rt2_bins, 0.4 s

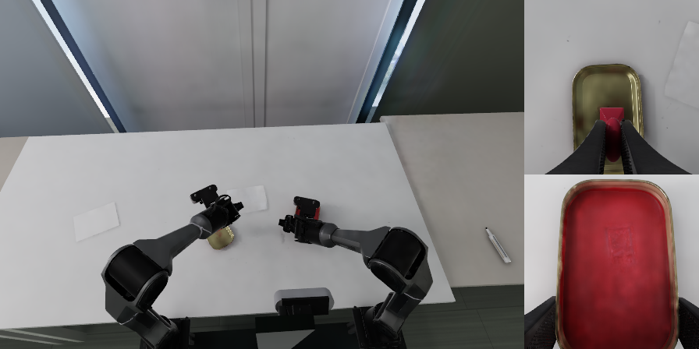R 293 -128 44, 43 -16 -89, -31 -95 2, 81. L 309 163 104, 36 23 -90, 48 -88 -4, 11. Camera -101 38 949, 56 -3 -83, -5 -100 0

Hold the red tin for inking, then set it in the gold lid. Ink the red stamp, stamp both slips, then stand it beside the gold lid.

0 127 136 128 128 129 216 87 124 110 130 127 130 40 255
